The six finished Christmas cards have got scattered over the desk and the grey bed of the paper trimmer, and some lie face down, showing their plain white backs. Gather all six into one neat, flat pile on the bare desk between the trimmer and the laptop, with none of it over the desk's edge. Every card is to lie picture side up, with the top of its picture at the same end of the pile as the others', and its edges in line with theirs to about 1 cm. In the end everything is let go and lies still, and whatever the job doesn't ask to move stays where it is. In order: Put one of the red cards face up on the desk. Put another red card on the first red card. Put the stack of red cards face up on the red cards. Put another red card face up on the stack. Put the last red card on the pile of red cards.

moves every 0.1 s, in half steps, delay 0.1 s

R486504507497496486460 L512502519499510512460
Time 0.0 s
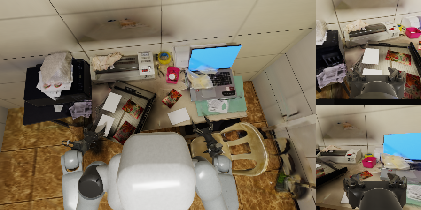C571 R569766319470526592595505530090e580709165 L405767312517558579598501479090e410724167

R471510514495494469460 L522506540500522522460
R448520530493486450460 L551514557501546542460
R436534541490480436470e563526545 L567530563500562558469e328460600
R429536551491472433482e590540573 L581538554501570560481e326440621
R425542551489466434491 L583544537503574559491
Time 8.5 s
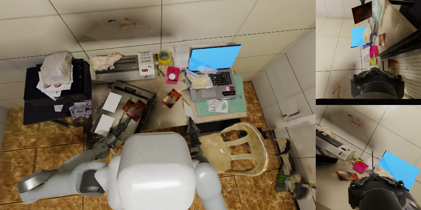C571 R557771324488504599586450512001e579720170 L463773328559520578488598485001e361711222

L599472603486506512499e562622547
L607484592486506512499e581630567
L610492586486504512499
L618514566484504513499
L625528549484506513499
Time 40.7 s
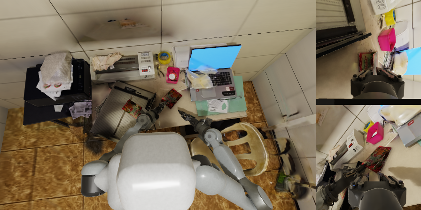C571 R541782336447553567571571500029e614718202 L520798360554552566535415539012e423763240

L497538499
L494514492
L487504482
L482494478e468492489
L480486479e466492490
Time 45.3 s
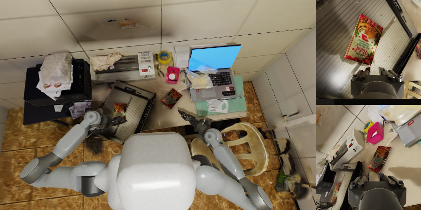C571 R541782336447553567571571500029e614718202 L442796321543588518581453534029e360713235

L479484569498452505500
L471488589497428508500e516532519
L474490587502424504500e523546515
L476494581504424500500
L475498580507424496500
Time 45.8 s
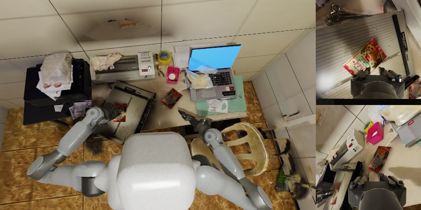C571 R541782336447553567571571500029e614718202 L433793341521590538548456576029e364721239

L477500583511424495500
L480504566511440495500
L488504551510458493500
L491504527505478497500e530534501
L497502508e516520496
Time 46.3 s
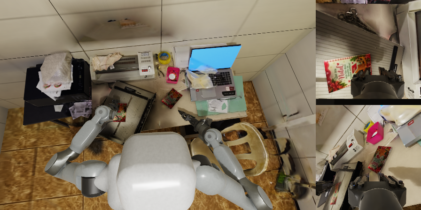C571 R541782336447553567571571500029e614718202 L428794355504586551508449585029e373734242

hold
hold
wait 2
L507504523500494500500
L514508546500490500500
L513516536501494497500
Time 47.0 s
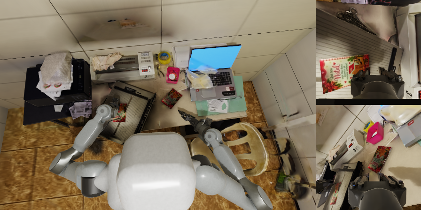C571 R541782336447553567571571500029e614718202 L429794359502586552504448586029e377737243

L502524513e524524499
L498528501e521522489
L501526497
L497514495
L499506485
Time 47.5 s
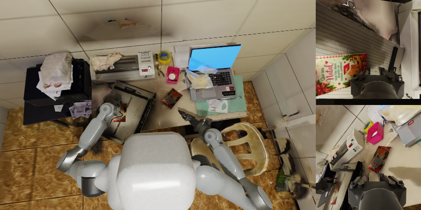C571 R541782336447553567571571500029e614718202 L430799362502585552502448585029e382742244

L500506469
L499506458e498502465
L500506446498502501500e496502453
L502506436
L503506429498504501500
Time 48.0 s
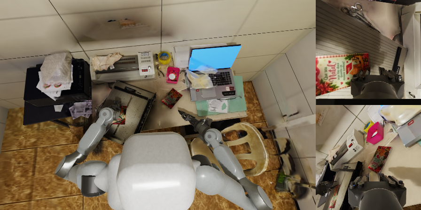C571 R541782336447553567571571500029e614718202 L430799354502585553503447585029e381742237

L502506428
L503506425497504499500e492484435
L503506425e495484431
L501506426497502499500
L498506425497504499500
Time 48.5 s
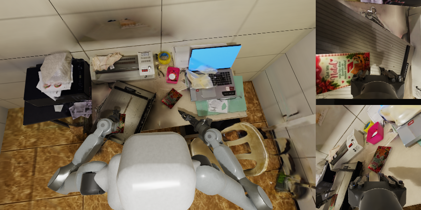C571 R541782336447553567571571500029e614718202 L430799336503585553505447585028e377736220

L498506425
L498506425496504500500e498470434
L502506428e504474433
L501506430
L500506442498502501500
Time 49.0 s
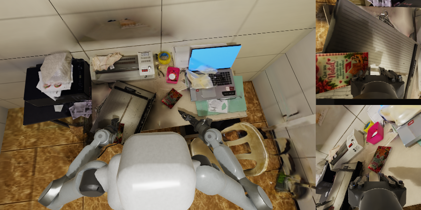C571 R541782336447553567571571500029e614718202 L429799319504585553507447585028e375728206

L499506449
L499488471
L501470488e503496487
L498468483502502499500e509484464
L499478462505502497500
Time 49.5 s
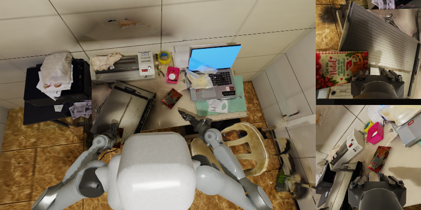C571 R541782336447553567571571500029e614718202 L428796312504586551508448585029e374721197

L493490423514500497500
L494490398523500497500
L492502377523498497500
L489502380523498497500
L484510378523498497500
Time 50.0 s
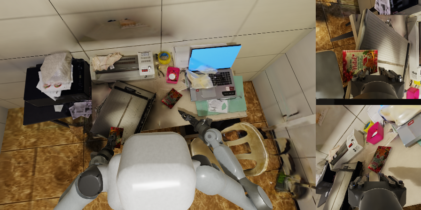C571 R541782336447553567571571500029e614718202 L427792290507571570507430571029e384696170

L483512381523500497500e571404437
L486520400517498498500e557440458
L486518424513498498500
L496510462506500499500
L498510483
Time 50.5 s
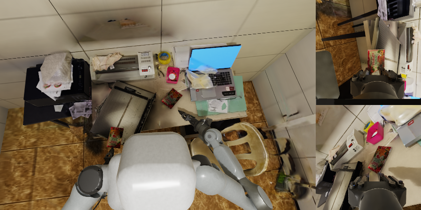C571 R541782336447553567571571500029e614718202 L424794270508559581506419558029e396680159

hold
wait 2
L500508500511500499500
L498516496520502499500
L493530490530502496500
L490530494540502495500
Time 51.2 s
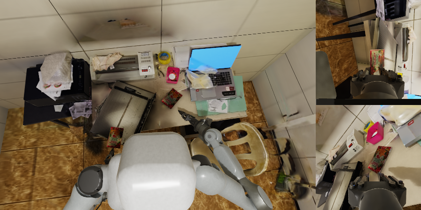C571 R541782336447553567571571500029e614718202 L424794271509548587505413548029e398685158

L487536493545502495500
L487532497545502495500
L487530504540502495500
L490526512538502496500
L493520521521502498500
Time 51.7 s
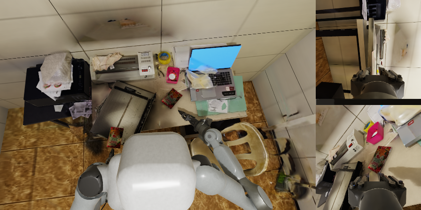C571 R541782336447553567571571500029e614718202 L423798272513508599501400508029e405709161

L498516528
L503504528e509514504
L505498527e508512503
L499498516502498499471
L496498506502500499471
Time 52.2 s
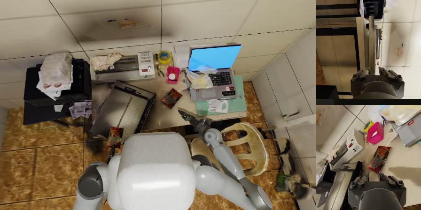C571 R541782336447553567571571500029e614718202 L423800279514502599500400502019e408718164

L498500501500500500481
hold
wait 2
L500480504
L502460508
L520432539
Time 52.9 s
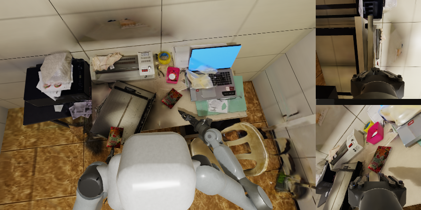C571 R541782336447553567571571500029e614718202 L423798279514503599500400503001e407718164

L539418570
L558414598500504500499
L566426610496508502499
L576434616494514505499e497530517
L581442616489516505499e496544527
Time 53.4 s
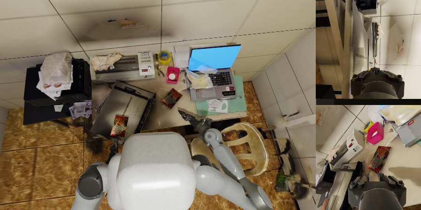C571 R541782336447553567571571500029e614718202 L435784300517509598503400509001e405716164

L579446617489518505499
L589448614487522506499
L594458612486524507499
L598460610486524507499e501602596
L602470605486524507499e517610614
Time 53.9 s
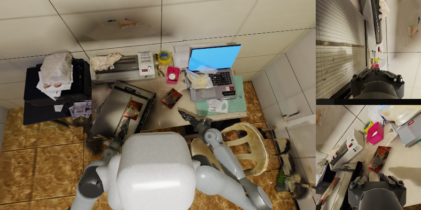C571 R541782336447553567571571500029e614718202 L459777330535530589515405526001e402735183

L607472601486524507499
L616484592485526505499
L619494586485526505499
L626510569483524506499
L632518554485522505499e572550630
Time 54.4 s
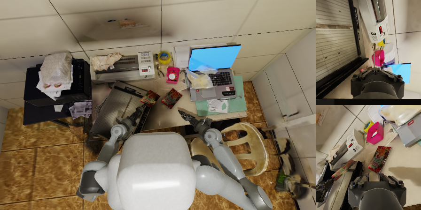C571 R541782336447553567571571500029e614718202 L488776352550547573529412537001e410757215

L632532526487520504499e565532595
L620540507489516505499
L590538493495510503499
L565526487
L531516491e496500513
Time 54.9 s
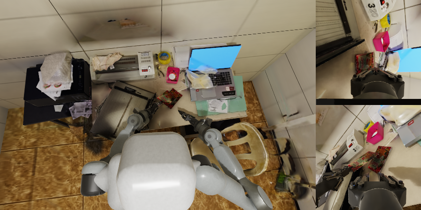C571 R541782336447553567571571500029e614718202 L513784355556553564536415539001e422763233

L513504496e487498513
hold
hold
hold
L516504514
L528510529499502498499
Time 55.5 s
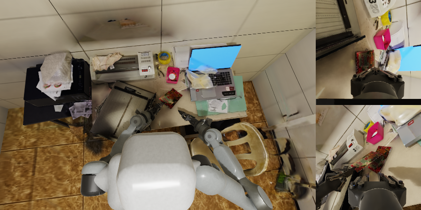C571 R541782336447553567571571500029e614718202 L515785354556553563536415540001e422763235

L533514535e505498551
L530520534e498496555
L519524520
L510522506
L507510501498500501514
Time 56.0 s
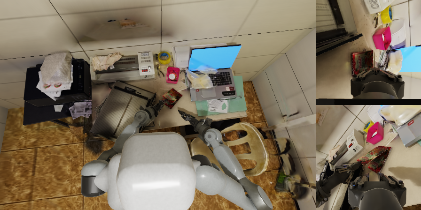C571 R541782336447553567571571500029e614718202 L521789361557553563535415540001e423763244

L503502501500500500513e489496514
L503498501500500500510e488496513
hold
hold
hold
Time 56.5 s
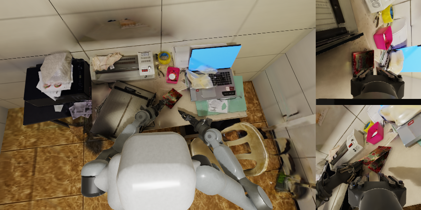C571 R541782336447553567571571500029e614718202 L522790361557554562536416540012e422763245

hold
L495518494
L489538487
L487562487
L492572493e483496497
L496558496e483496506
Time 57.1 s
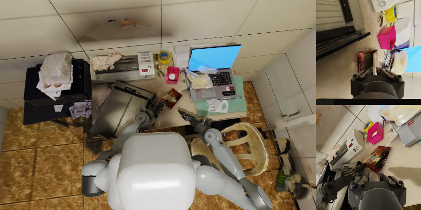C571 R541782336447553567571571500029e614718202 L521797360557553563535415540012e420763243

L496540500
L493514495
L486504485
L480492479
L477482480e465490488
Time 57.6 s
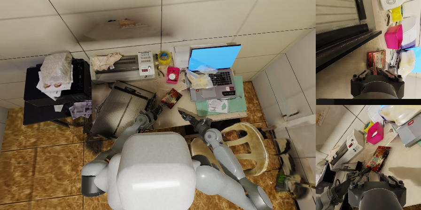C571 R541782336447553567571571500029e614718202 L519804357557554562536416540012e417762242

L463454476500502500517e452486484
L454434467501504502517
L439416463501510502512
L427416456497518504500
L419418464498518505500
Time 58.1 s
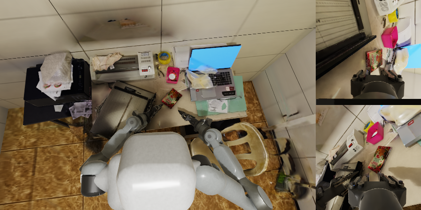C571 R541782336447553567571571500029e614718202 L505789347561557556541418540029e402757237

L427422465500518504500e432462485
L449442474502512504500e455472487
L463460485501504502500
L486482489
L493494499
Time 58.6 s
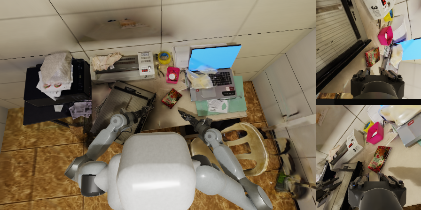C571 R541782336447553567571571500029e614718202 L494777342564558550546419536029e390750235

hold
hold
hold
hold
hold
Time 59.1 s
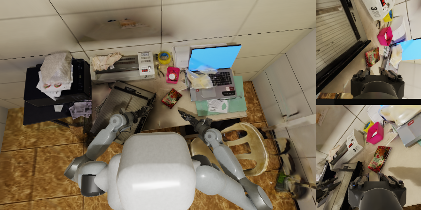C571 R541782336447553567571571500029e614718202 L494777341564558550546419536029e389749235

hold
hold
hold
hold
hold
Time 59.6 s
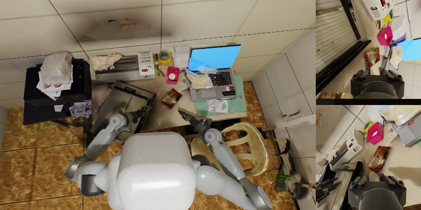C571 R541782336447553567571571500029e614718202 L494777341564558550546419536029e389749235

hold
hold
hold
hold
hold
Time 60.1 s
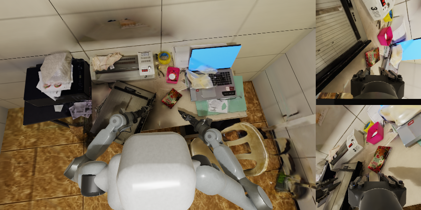C571 R541782336447553567571571500029e614718202 L494777341564558550546419536029e389749235

done
